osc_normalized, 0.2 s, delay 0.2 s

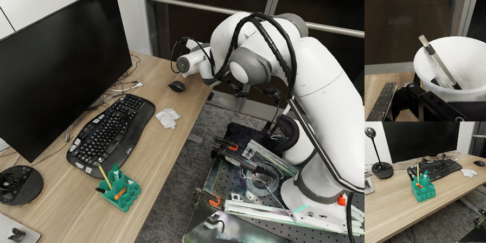R 600 -524 127, 1 -87 -49, -100 0 -1, 80. Camera 257 453 831, 29 -57 -77, -89 -45 0

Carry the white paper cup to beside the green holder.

[0.000, 0.000, 0.000, 0.000, 0.000, 0.000, -0.81]
